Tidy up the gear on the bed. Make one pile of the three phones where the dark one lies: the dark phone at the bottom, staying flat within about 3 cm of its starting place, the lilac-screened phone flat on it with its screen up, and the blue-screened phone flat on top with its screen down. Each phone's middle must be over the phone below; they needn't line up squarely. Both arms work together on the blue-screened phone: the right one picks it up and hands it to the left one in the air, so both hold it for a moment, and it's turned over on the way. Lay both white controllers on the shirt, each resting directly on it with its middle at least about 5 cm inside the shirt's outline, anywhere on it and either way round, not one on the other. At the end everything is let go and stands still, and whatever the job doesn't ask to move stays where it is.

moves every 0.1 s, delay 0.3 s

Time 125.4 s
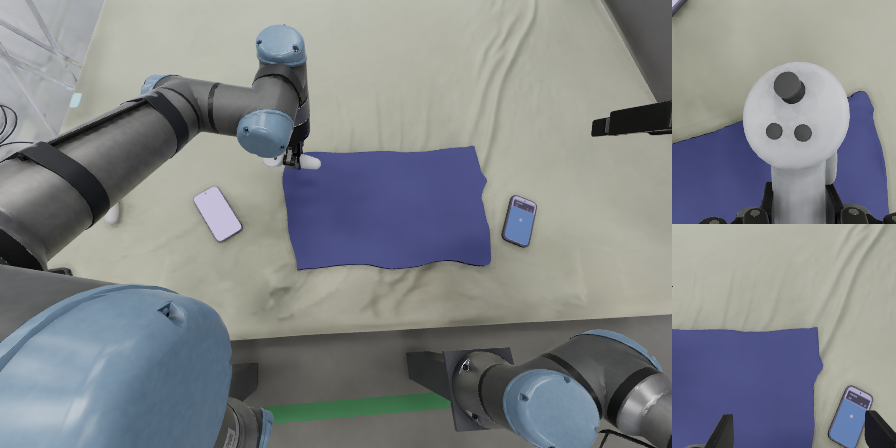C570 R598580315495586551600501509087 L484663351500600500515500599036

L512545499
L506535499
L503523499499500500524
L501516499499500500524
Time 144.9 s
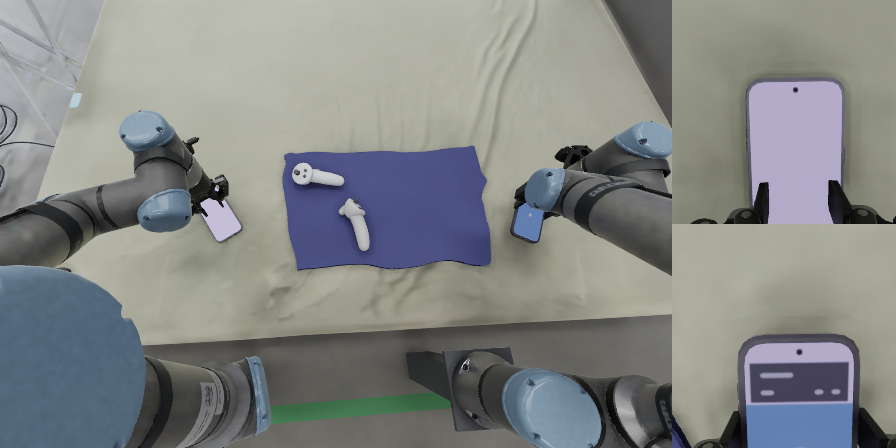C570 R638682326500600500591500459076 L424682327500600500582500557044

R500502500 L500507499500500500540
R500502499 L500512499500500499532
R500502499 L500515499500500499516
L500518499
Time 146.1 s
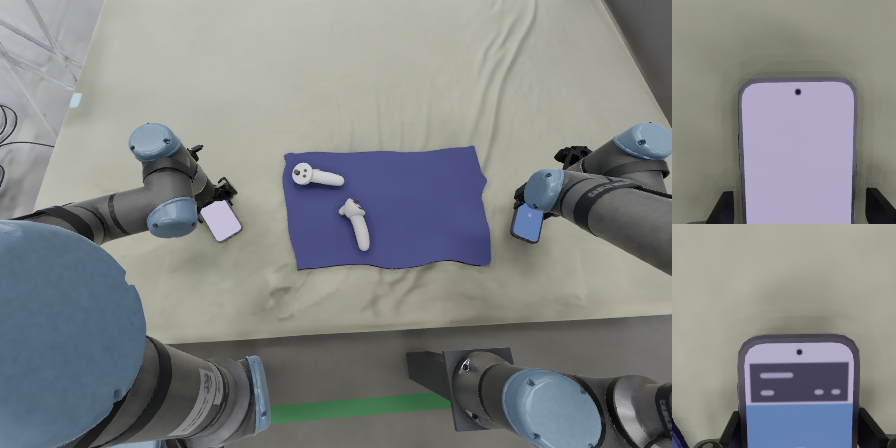C570 R638682326500600500591500459076 L424689327501600500582499557087

L500502499
hold
hold
hold
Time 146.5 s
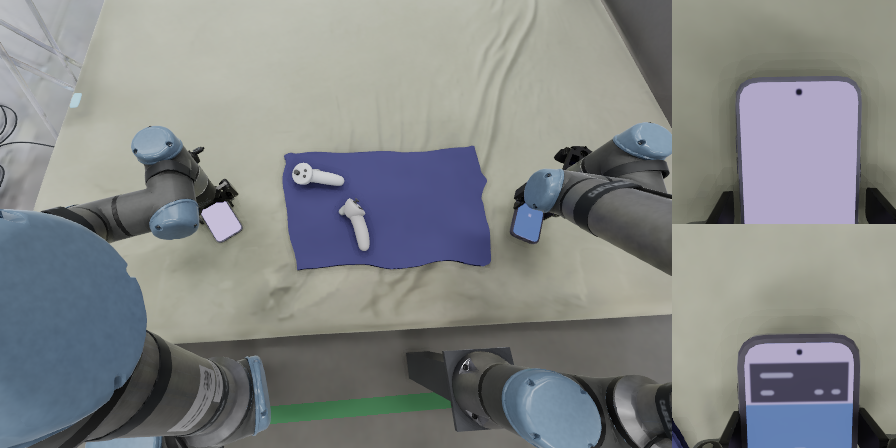C570 R638682326500600500591500459076 L424691327501600500582499557087

hold
hold
L500501500
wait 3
L500500500500500501460
L500500500500500501460
L500500500500500500460
hold
L501500500500500500466
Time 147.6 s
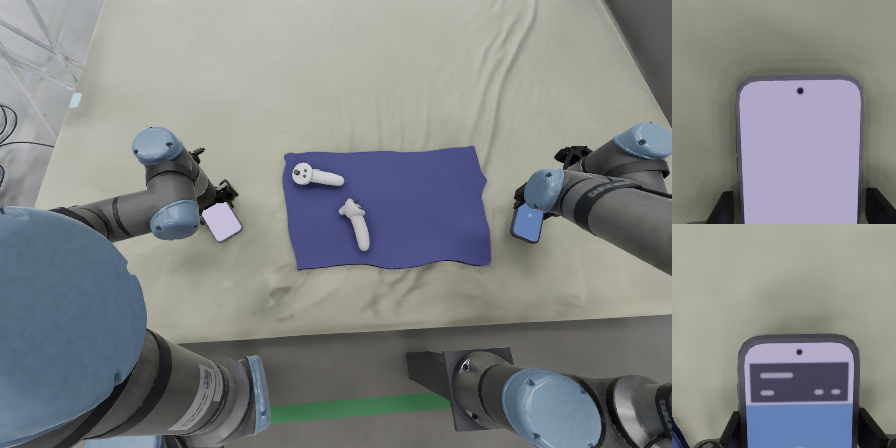C570 R638682326500600500591500459076 L424691327501600500582500557087

L501500500500500500466
L501500500500500500466
hold
hold
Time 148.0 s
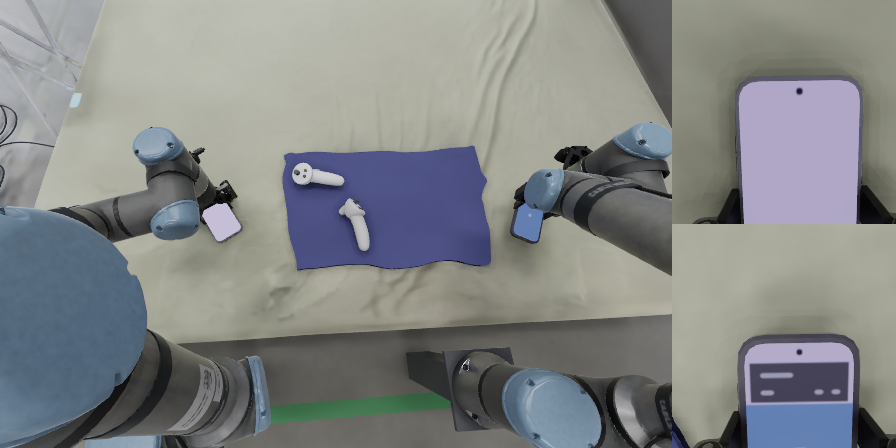C570 R638682326500600500591500459076 L424691327500600500582500557078

hold
L500496500
L500491500
L500482500
L499472501
L499469502
L499469502
L499476502
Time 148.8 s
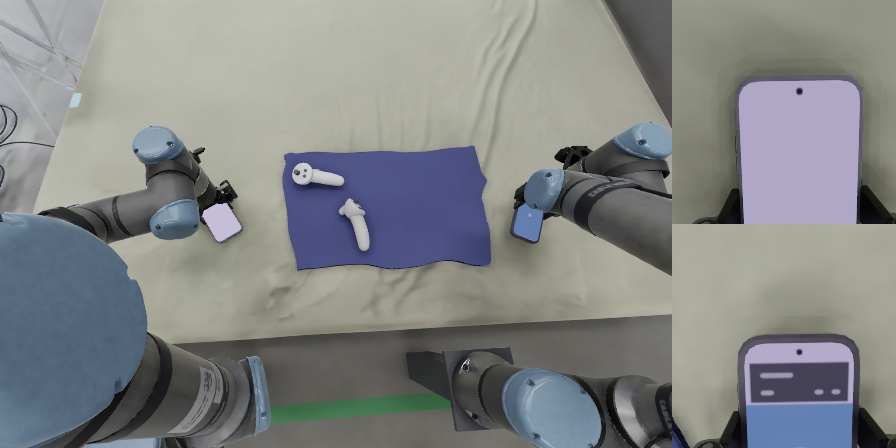C570 R638682326500600500591500459076 L425690326500600500582500557078

L499484501
L499490501
L499494501
L499496502
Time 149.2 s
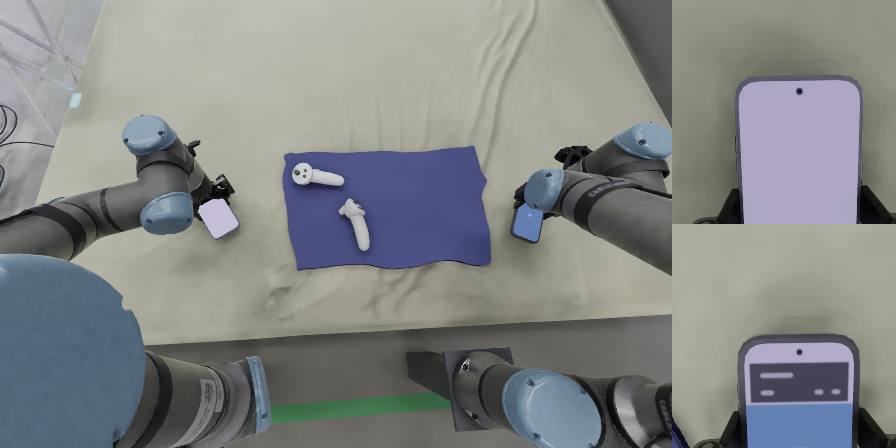C570 R638682326500600500591500459076 L425684326500600500582500557078

L499497502
L499498502
L499499501
hold
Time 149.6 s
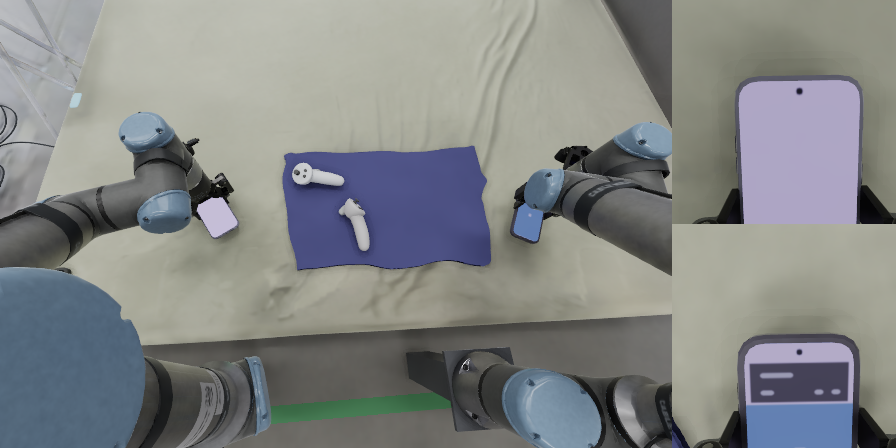C570 R638682326500600500591500459076 L425682326500600500582500557078

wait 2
R498492500 L498492499
R495484500 L497485498
R489467500 L483479488
R484451502 L469475479500501500490
R471435502501500502490 L449479465500504500490
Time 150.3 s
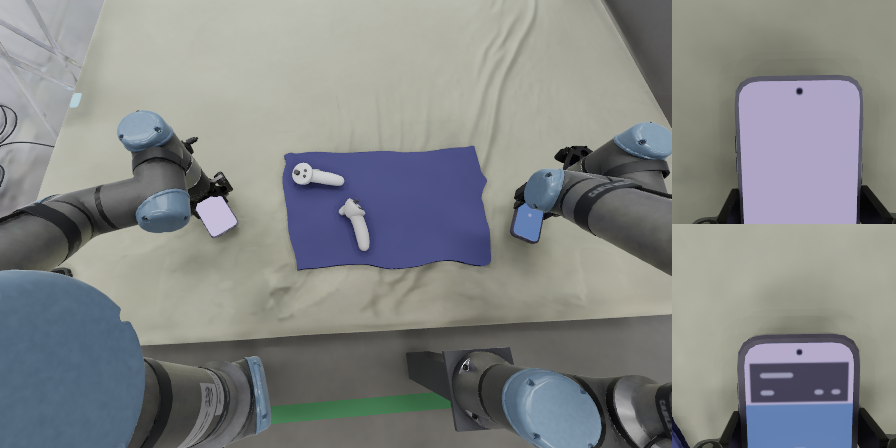C570 R638682326500600500591500459076 L424681327500600500582500557078

R459423503501499504490 L433485454499507500490
R441422504503499510490 L421491446499510500490
R426425504505498515490 L414496441499512500490
R411437504507498521490 L410499438499514500490
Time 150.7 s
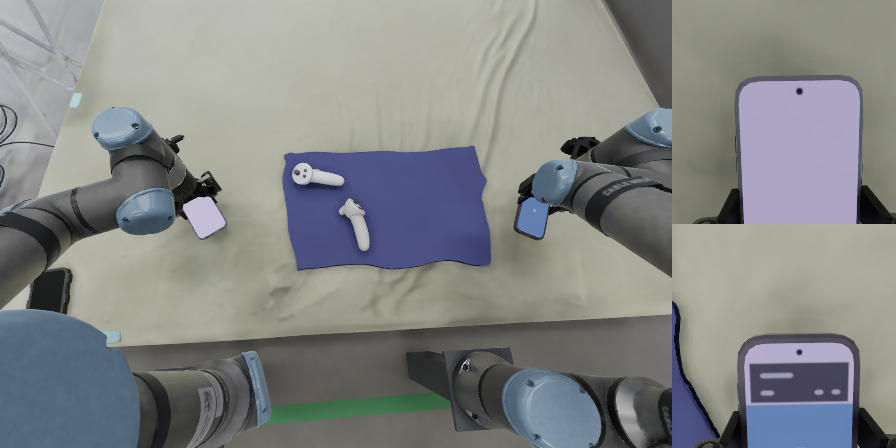C570 R635672326499600500591501459076 L417675323500600500583500556078

R401449505508497525490 L408500436500514500490
R393460505509497528490 L408501436500515500490
R389467505509497530490 L408501435500515500490
R387472505510496531490 L408501436500515500490
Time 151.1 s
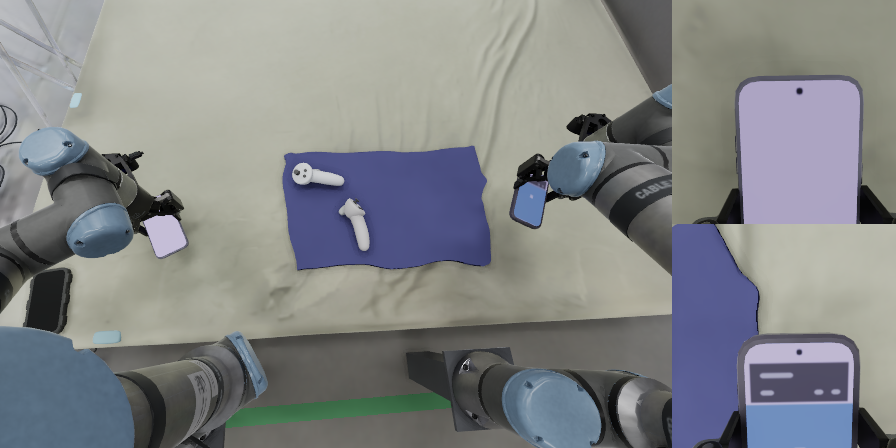C570 R618654328488599503591512461076 L397674310500600500588500548078

R386474505510496532490 L407501436500515500490
R386475504510496532490 L407501436500515499490
R386475504510496532490 L407501436500515499490
R386475503510496531490 L409504438500514499490
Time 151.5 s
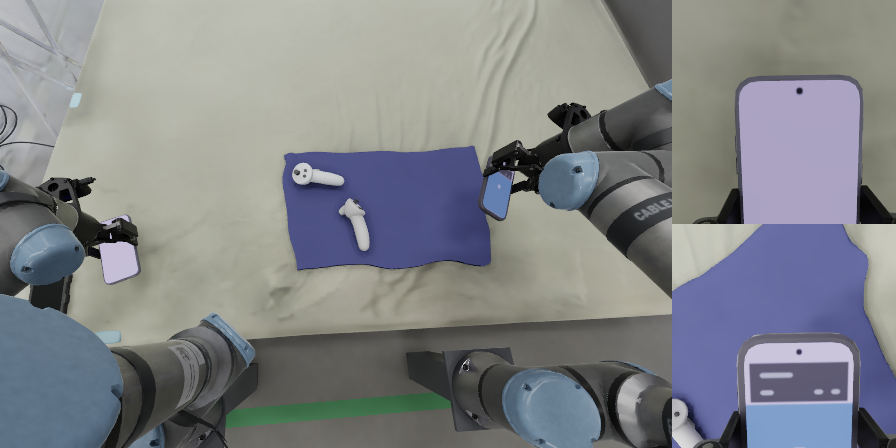C570 R592646330465593511586537465076 L374674295500600500593500536078

R386476503510496531490 L412509439499512499490
R386476503510496531490 L426518449499509500490
R386476502510496532490 L439527458500506500490
R386475502509496532490 L458531470500503500490
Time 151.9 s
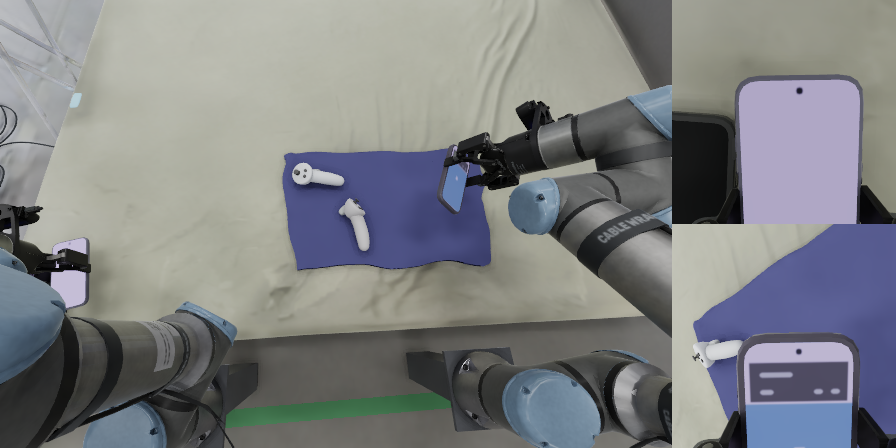C570 R565640332441579517574561471076 L351674280500600500597500525078

R386475501509496532490 L472533480
R387476500509495532490 L484529488
R387476500509495531490 L492525494
R387476500510495531490 L498521497
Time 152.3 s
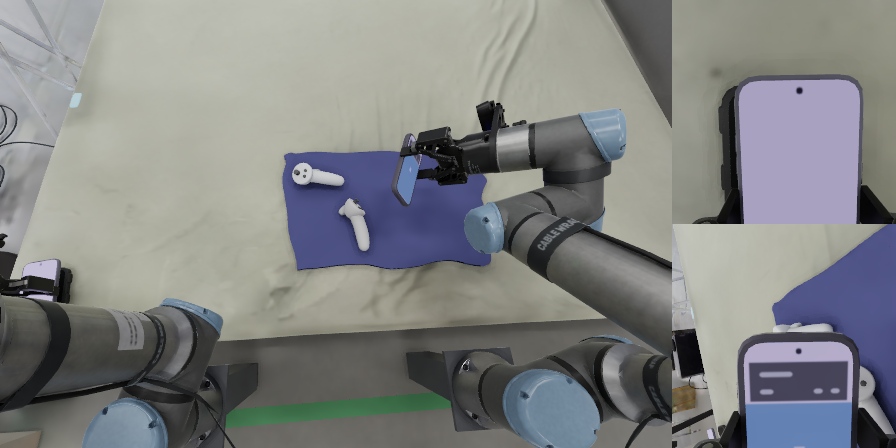C570 R537634334423559522556580480076 L335679270500600500598500519078

R387476500510496532490 L500516498
R388477501510496531490 L501512499500500499514
R388477501509496530490 L501509500500500499510
R395479501507497525490 L501506500500500500510
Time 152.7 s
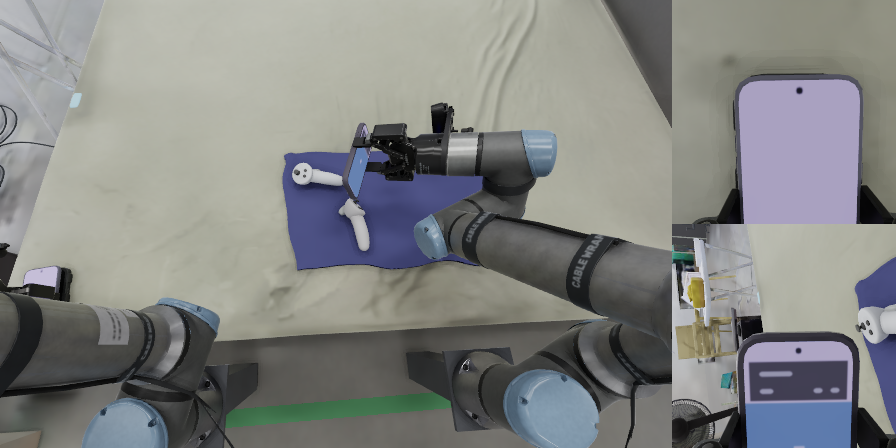C570 R510628335409536523534593488076 L332685267500600500598500519078

R401480501506497520490 L502504500500500500510
R417484500504498514490 L502503500500500500509
R431487500502499509490 L502503500
R450491500501499505490 L502502500
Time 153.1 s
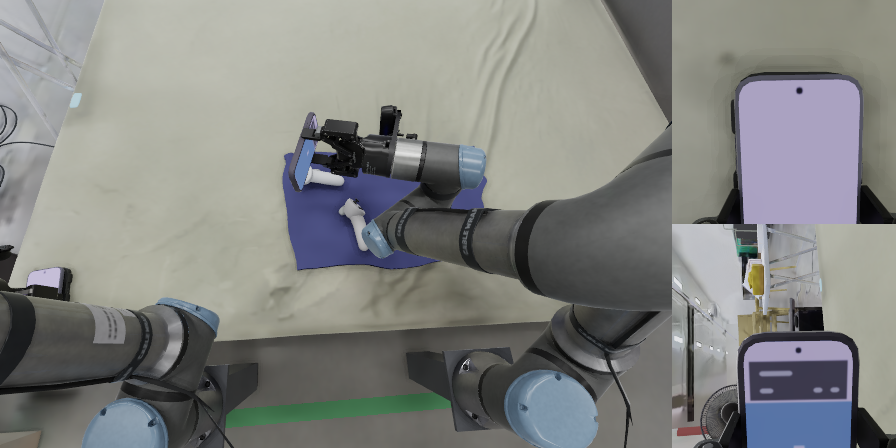C570 R484622336403511522511599497076 L332687267500600500598500519083

R464493500501500503490
R478496500
R487498500
R493500500
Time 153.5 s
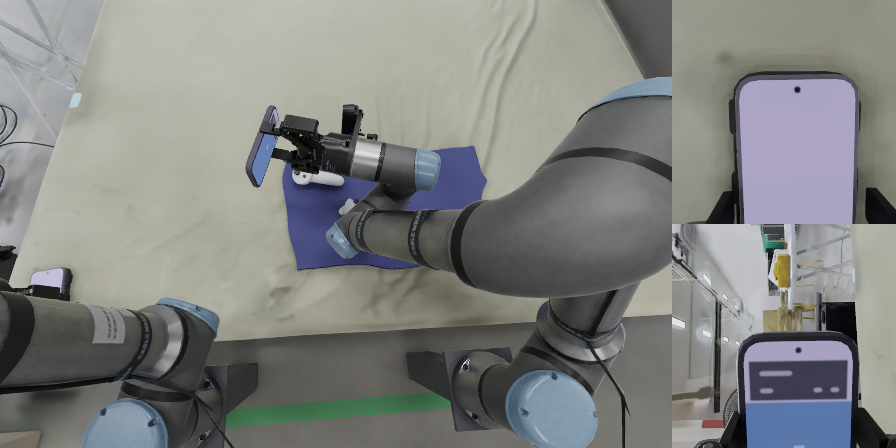C570 R466619337402501521501600500076 L332687267500600500598500519087

R496500500
R497501500
R498501500
hold
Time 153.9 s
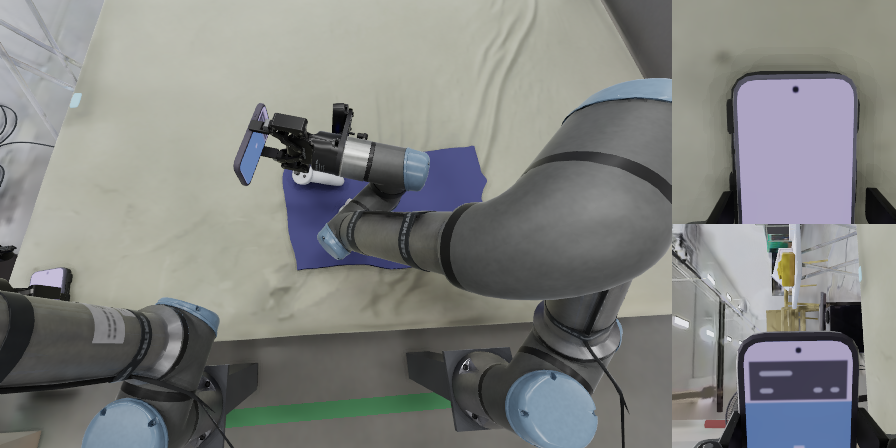C570 R462618337402500521500600500076 L332688267500600500598500519087

hold
hold
hold
hold
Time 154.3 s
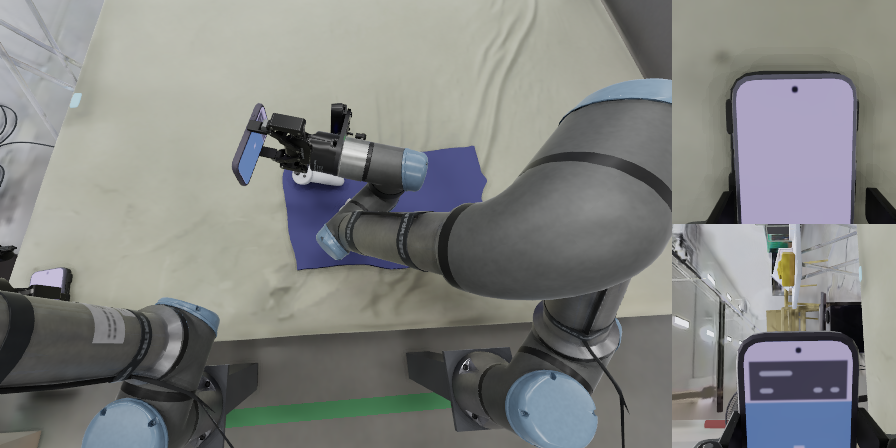C570 R462618337402500521500600500076 L333687267500600500598500519087

L499491500
L499482500
L502463502500501499500
L505447503
L518431512500502493500
L531420519500503488500
L550421531499504478500
L565426541499506471500
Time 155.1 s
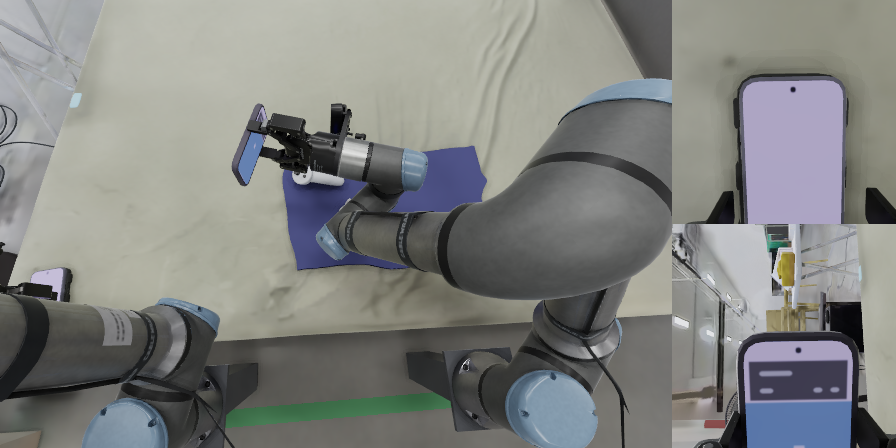C570 R462618337402500521500600500076 L333680268501600500598499518087

L579437549499507465500
L588445554499508461500
L592451557499508459500
L595456558499509458500
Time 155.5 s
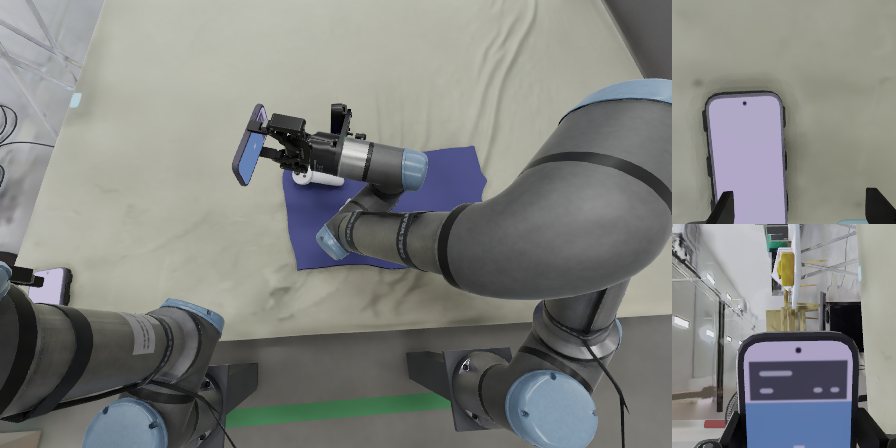C570 R462618337402500521500600500076 L343662274516599499598484515087

L595457559499509457500
L595458559499509457500
L595458560499509457500
L595459560499509457500
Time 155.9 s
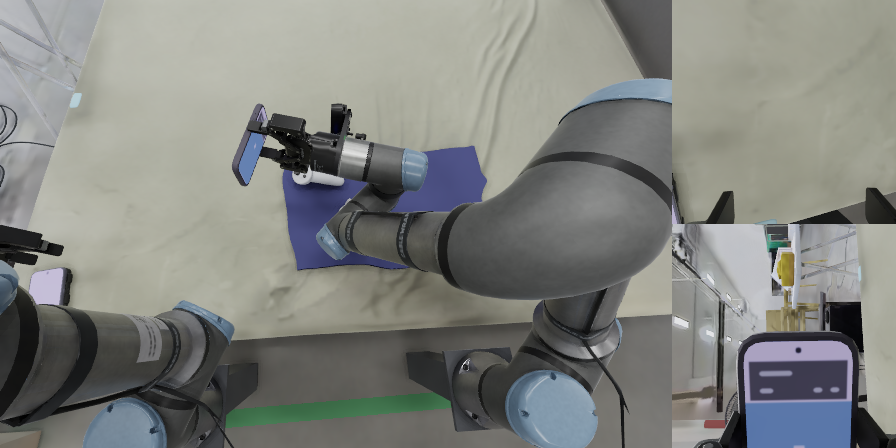C570 R462618337402500521500600500076 L364650288548588497588453509087

L594459560499509458500
L594459560499508458500
L593459560499508458500
L593459560498508458500
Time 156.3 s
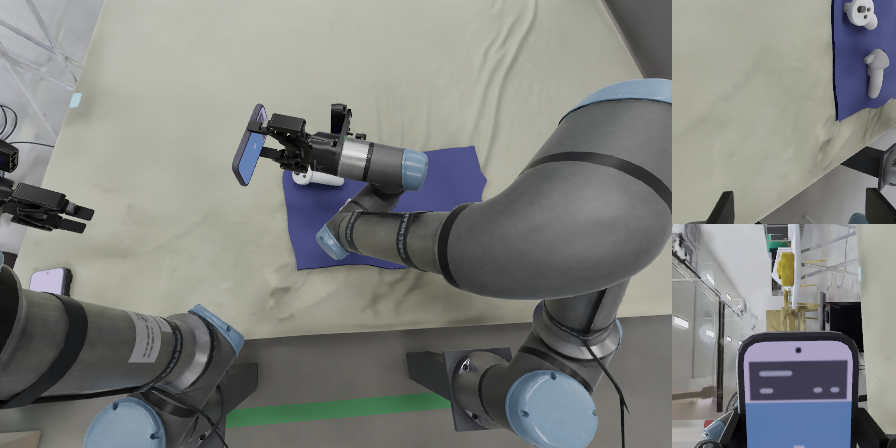C570 R462618337402500521500600500076 L387640302575565491566425503087

L593460559498508458500
L594460558498508459500
L592465550499507466500
L590470543499505473500
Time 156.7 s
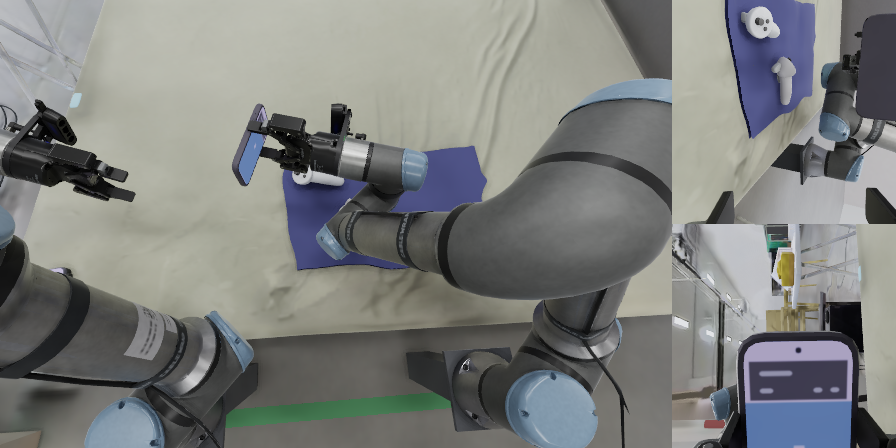C570 R462618337402500521500600500076 L410630317592535485536407499087

L578478529499503482500
L567486518499502489500
L550492508499501494500
L536496503
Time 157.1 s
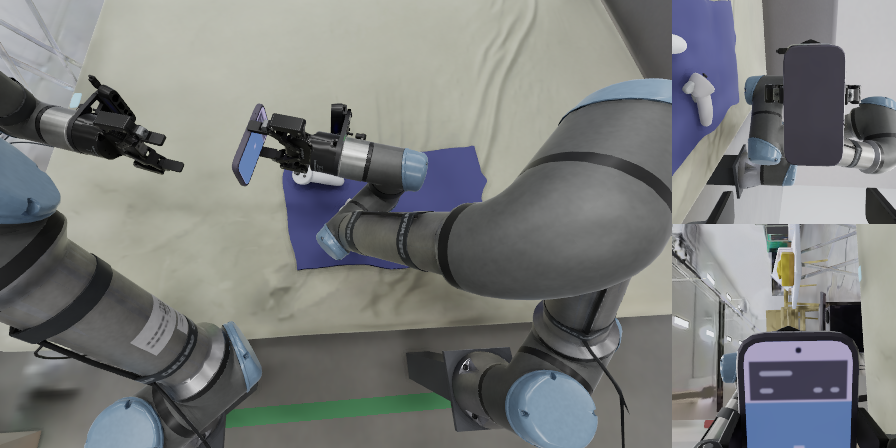C570 R462618337402500521500600500076 L432621329597507478507400499087

L522499500
L513499499
L507499499
L504500499
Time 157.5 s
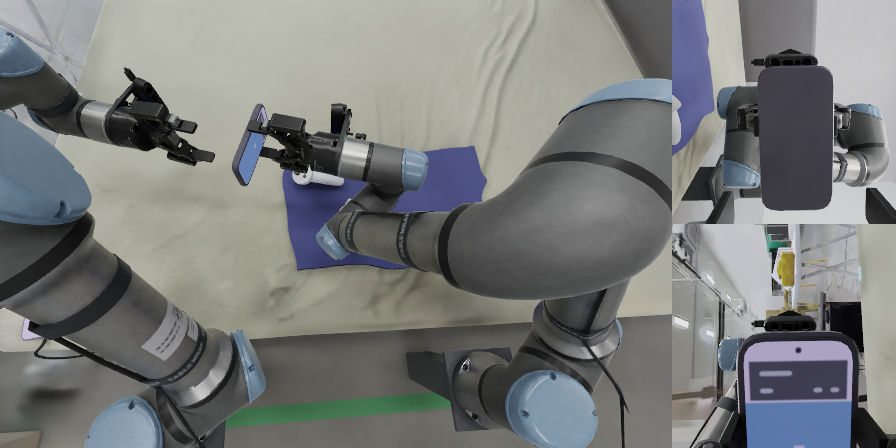C570 R462618337402500521500600500076 L446618332597500477500400500087

L502500499
hold
hold
hold
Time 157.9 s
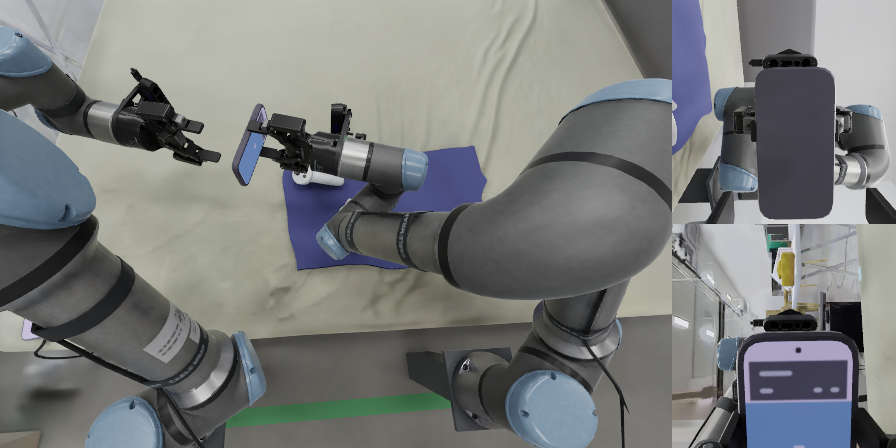C570 R462618337402500521500600500076 L448618332597499477499400500087

hold
L508500499
L516499497
L529499494
L540498492
L542498491
L541499492
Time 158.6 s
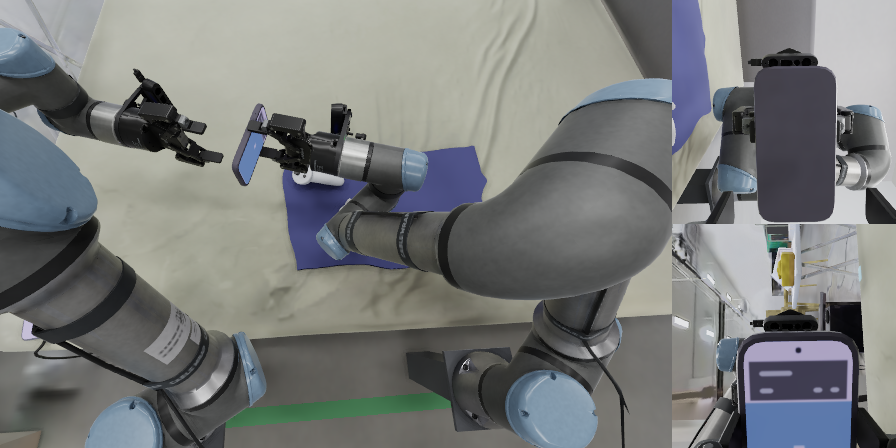C570 R462618337402500521500600500076 L450618331597499477499400500087

L534499493
L527500494
L520500495
L515500497
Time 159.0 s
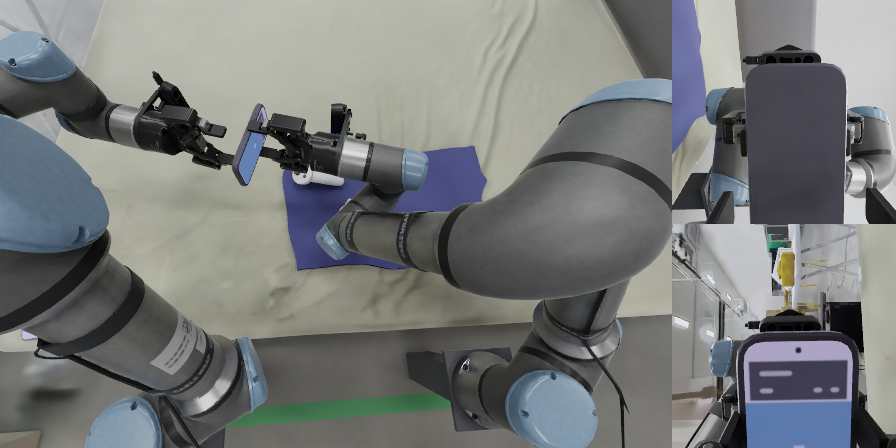C570 R462618337402500521500600500076 L459618329597499477499400500087

L509500498500500501460
L505500499500500501460
L502500500500500500460
hold
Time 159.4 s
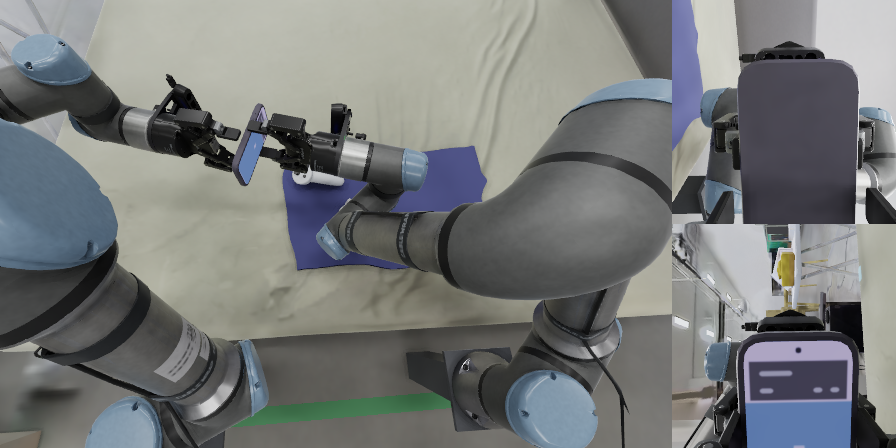C570 R462618337402500521500600500076 L465618328597499477499400500087

L500500500499500500468
L500500500499500500468
L500500500499500500468
hold
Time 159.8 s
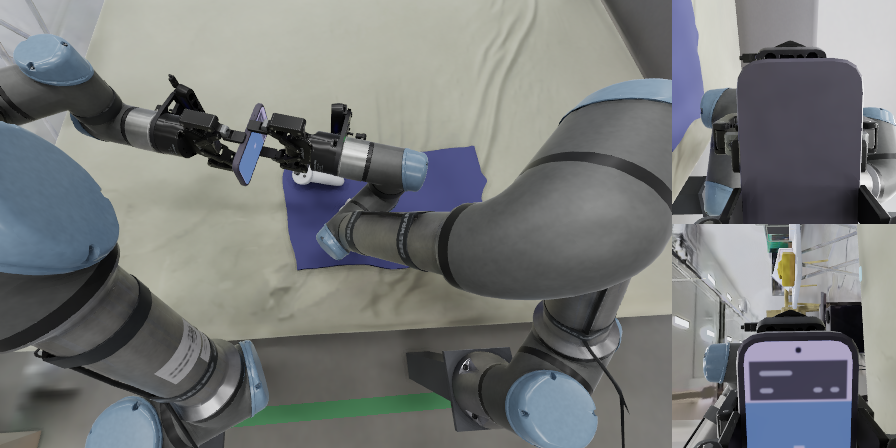C570 R462618337402500521500600500076 L466618328597500477500400500076

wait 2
R500500500500500500514
R500500500500500500512
R500500500500500500512
R500500500500500500512
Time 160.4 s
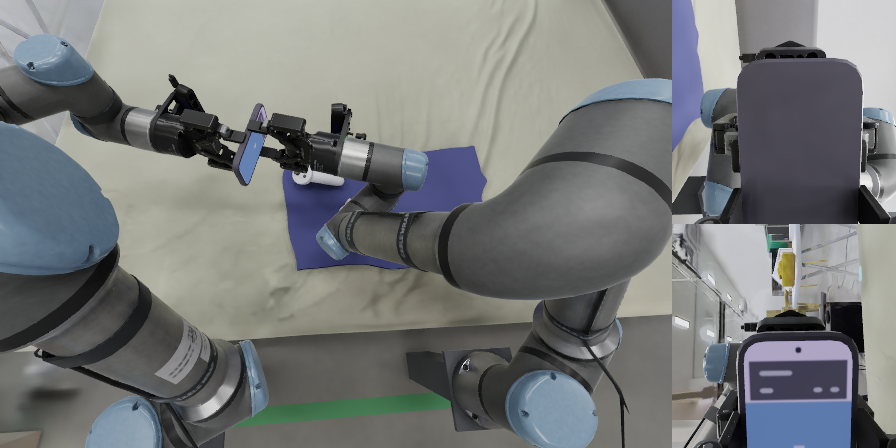C570 R462618337402500521500600500076 L466618328597500477500400500076

R508501499500500500510 L491500502
R516501497 L483500504
R535500493 L463503504
R551499489 L445505504501500502490
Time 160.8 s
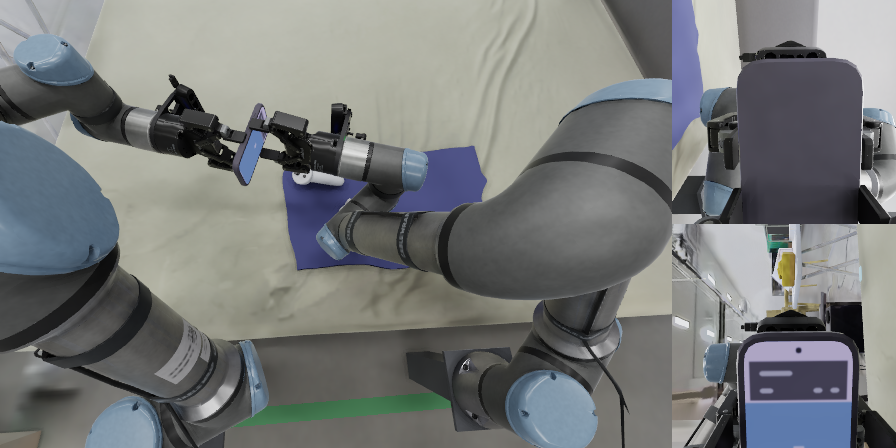C570 R462618337402500521500600500088 L466617328597500477500400501076

R567497486500500497500 L425512494501499508490
R578494484501500493500 L410518485501497514490
R585491483503501486500 L403525472501495523490
R589488482504502479500 L400530461501494530490
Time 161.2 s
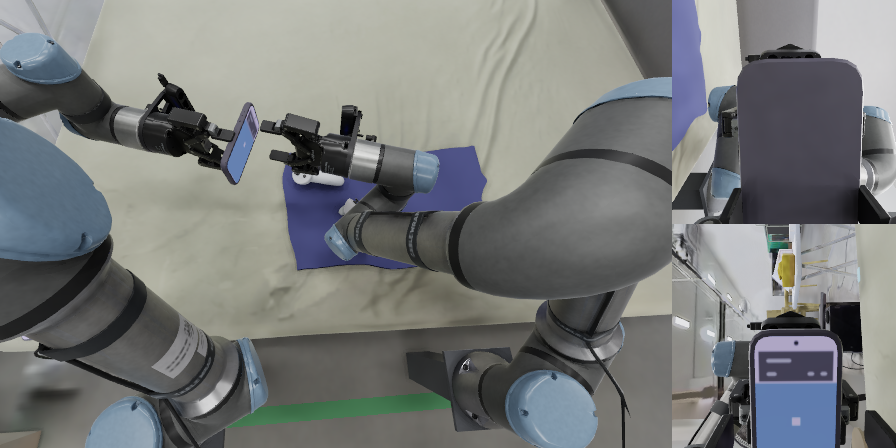C570 R469618335402500521500600500087 L459618329597500477500400501076

R590485482505503472500 L400534452501493535490
R591482482506504468500 L400537447501492539490
R591479483507504465500 L400539444501491540490
R592477483507504464500 L400539442501491541490
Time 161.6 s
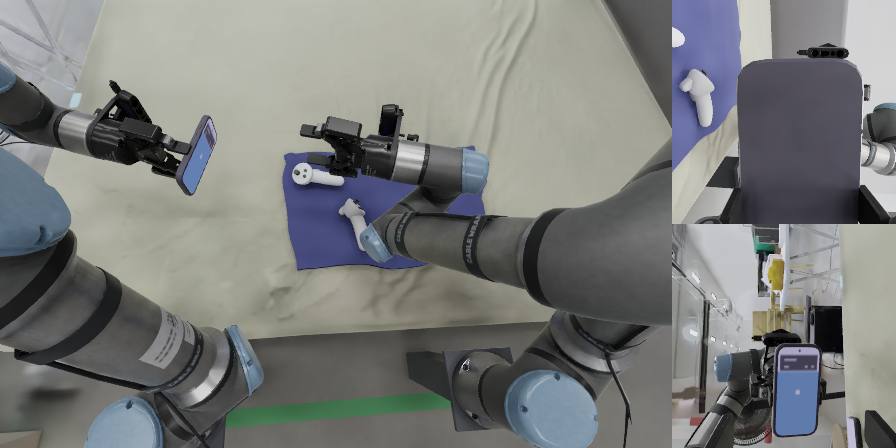C570 R488616332403510522510599502087 L436623323597516480516401500076

R592476483507504463500 L400539442500491542490
R593475483507504462500 L400539441500491542490
R593474483507504462500 L400539441500491542490
R593472483508504462500 L400538441501491542490
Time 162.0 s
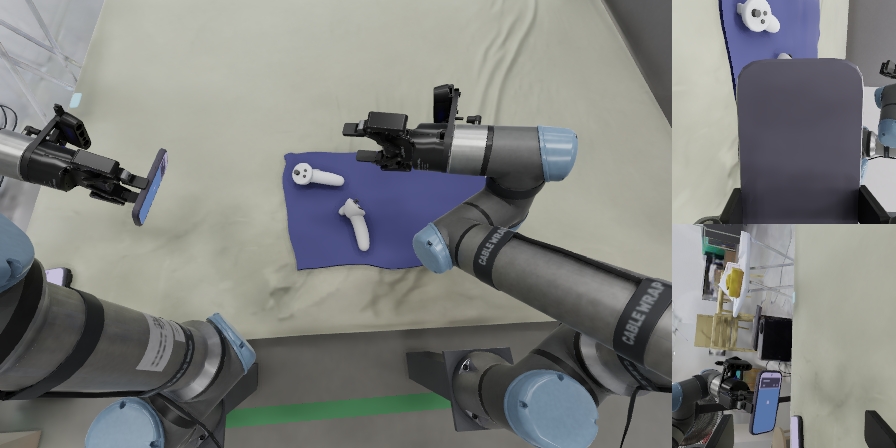C570 R507611329409531527534594506087 L416631312590542486543410501076

R593471483508504462500 L399538441501491542490
R593470483508504462500 L399537441501491542490
R593470483507504462500 L399536440501491542490
R593469484507504462500 L399536440500491541490
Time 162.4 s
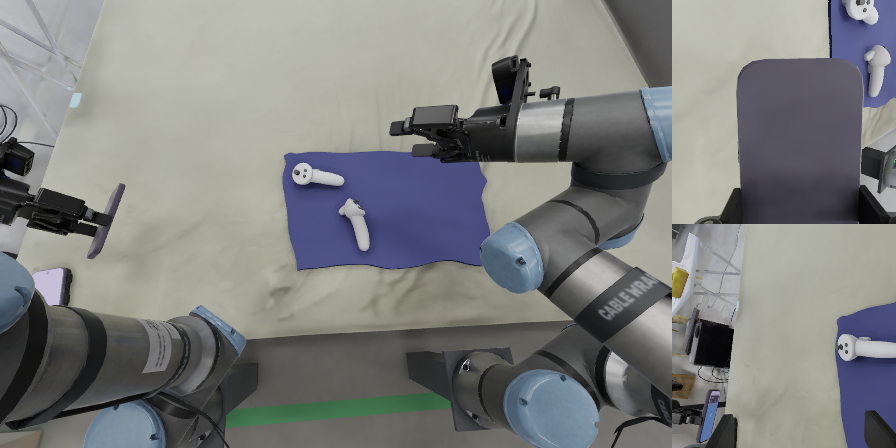C570 R531603326426559533565576510087 L389642296568573493574433505076

R593469484507505462500 L400537440500491541490
R593468485508505462500 L401539441500491541490
R592468485508505463500 L409549445500492536490
R592467486508504463500 L417558449500493531490
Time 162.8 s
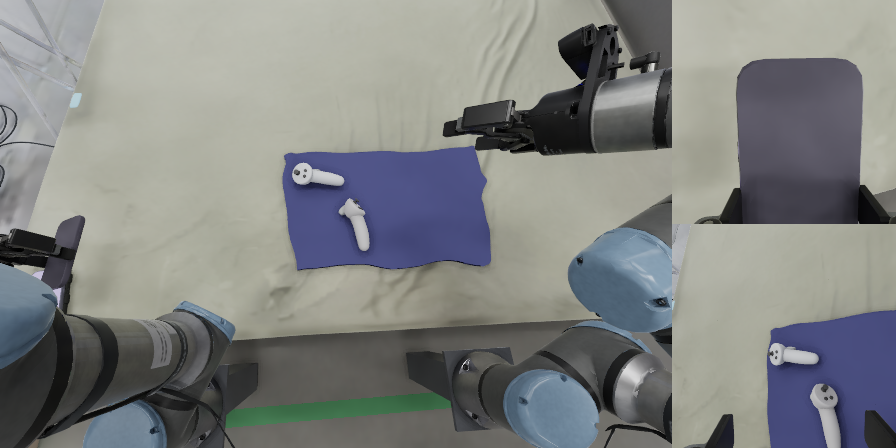C570 R553596322449576540585551512087 L365651283539592498592461511076

R587468486506503469500 L436563460500495521490
R583469487505503473500 L453566469500497514490
R569474489503502481500 L470559480500499508490
R557479491502502487500 L482552487500500504490
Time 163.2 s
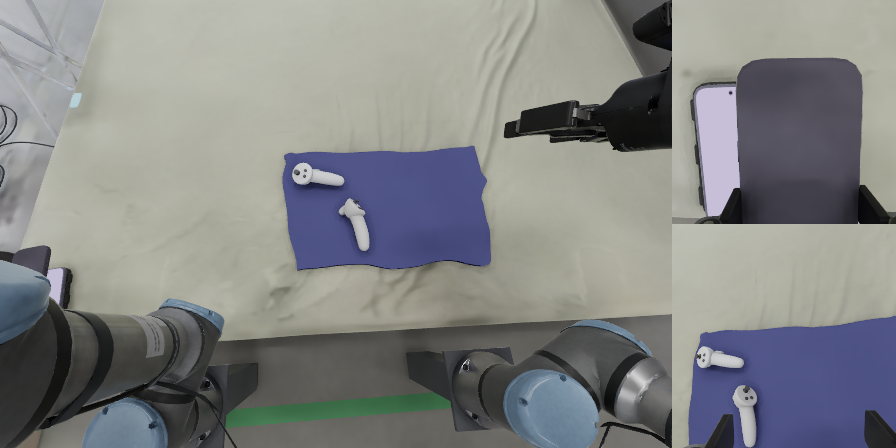C570 R575589319476585547597521510087 L343663270510600500598491517076

R541485493501501493500 L490540493
R529490495501501496500 L495531496
R518494497 L497523498
R510497498 L498517499
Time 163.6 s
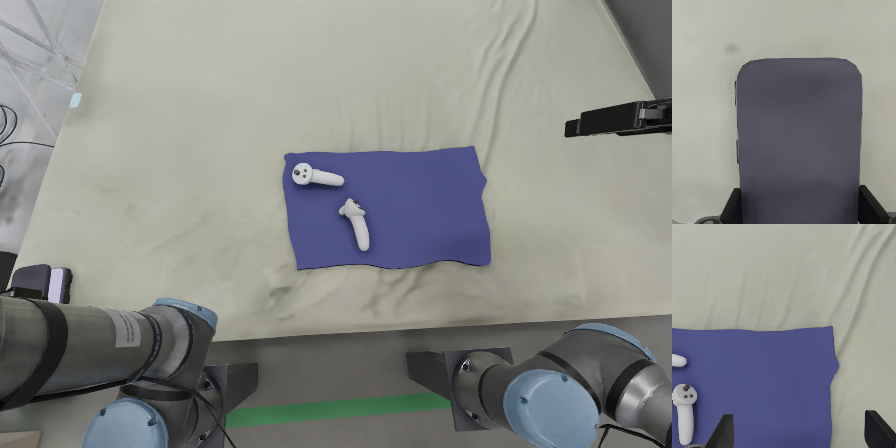C570 R592582316493586550600503509087 L334677264501600500598499519076

R505498499 L498511499
R502499500 L498507499
L499503499
L499502499
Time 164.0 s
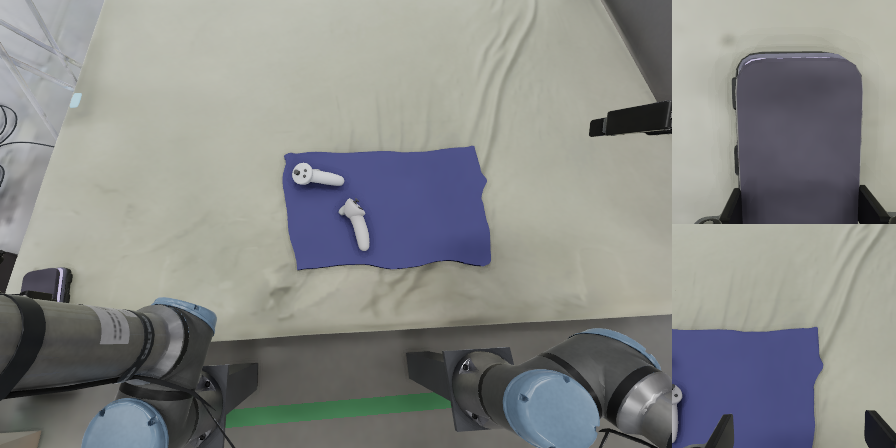C570 R598580315495586551600501508087 L333684264501600500598499519076

hold
hold
hold
hold
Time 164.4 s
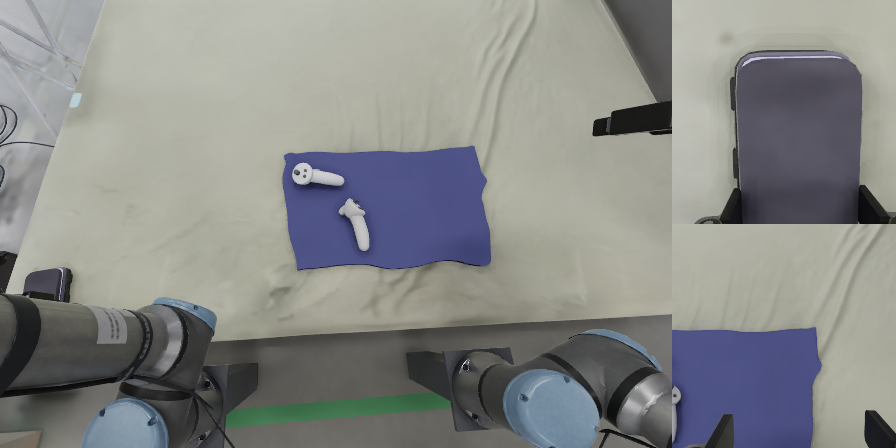C570 R598580315495586551600501508087 L333685264501600500598499519076

hold
L499499500500500500514
L500499501500500500512
L500499501500500500512
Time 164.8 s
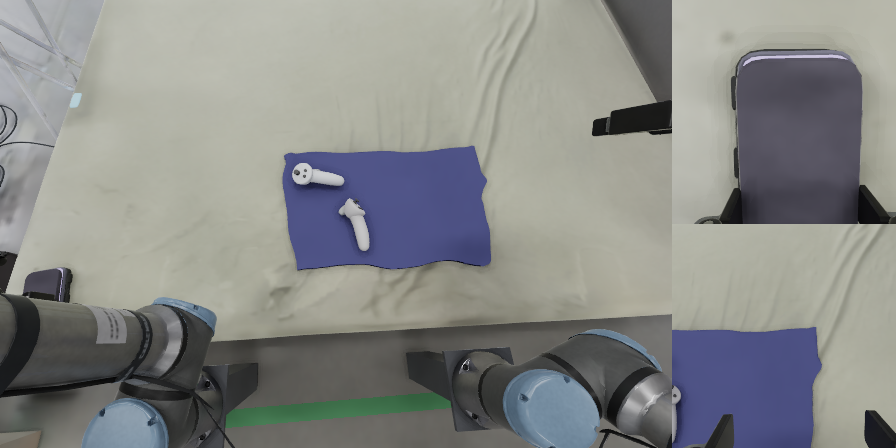C570 R598580315495586551600501508087 L333685263500600500598500519076

L500499501500500500512
L500494501500500500511
L500489501
L500475500
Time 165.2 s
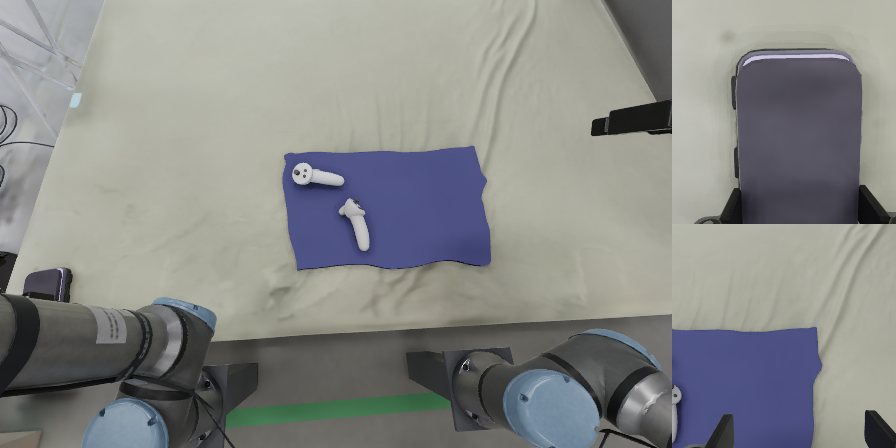C570 R598580315495586551600501508087 L333685263500600500598500519082

L500463500
L500446500
L500432500
L500426500
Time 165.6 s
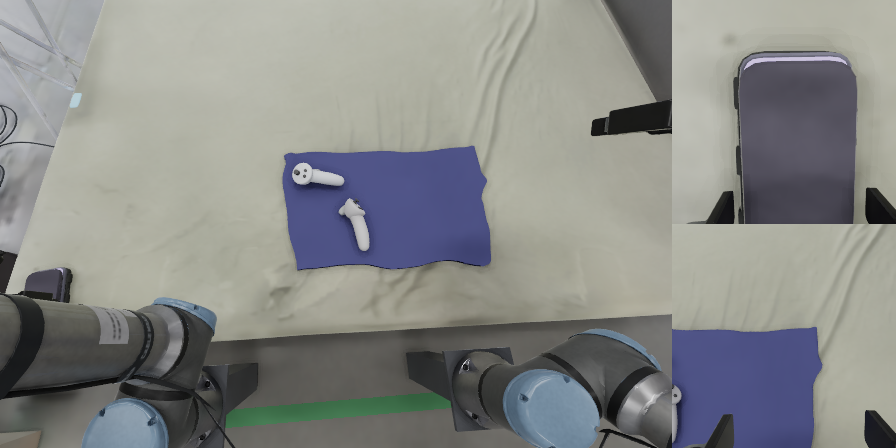C570 R598580315495586551600501508087 L333683264501600500598500519087

L500424499
L501433499
L501442499
L501457499
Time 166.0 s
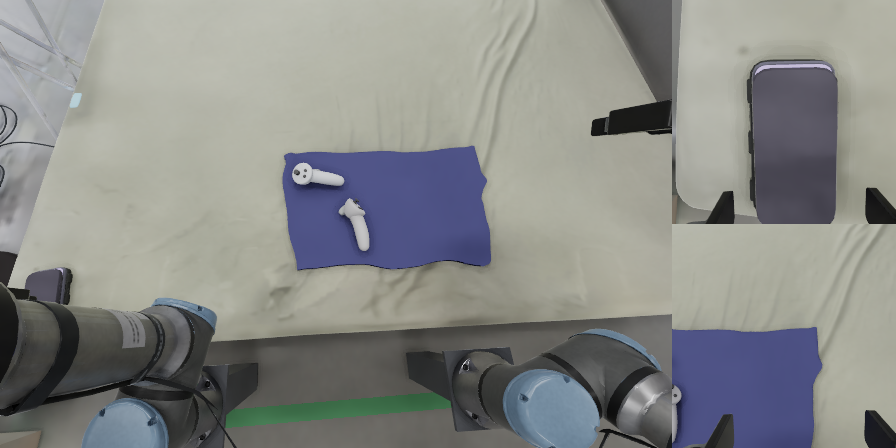C570 R598580315495586551600501508087 L332668264501600500598500519087

L501469499
L500481500
L500489500
L500494500
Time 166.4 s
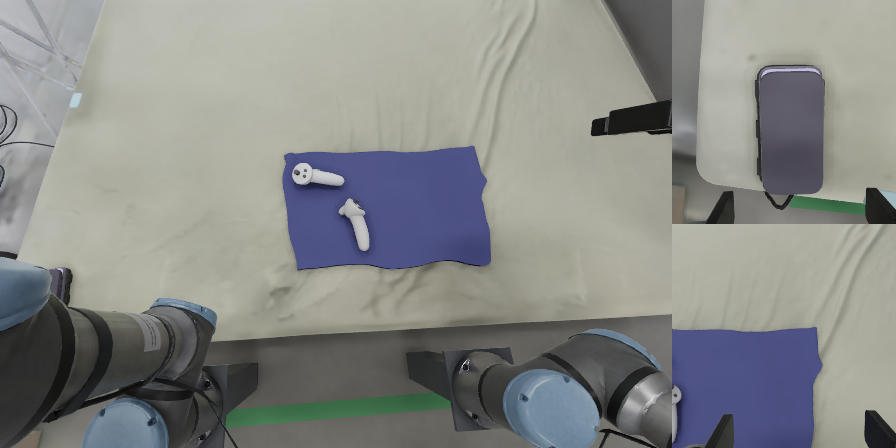C570 R598580315495586551600501508087 L333654264500600500598500519087

L500497500
hold
hold
hold
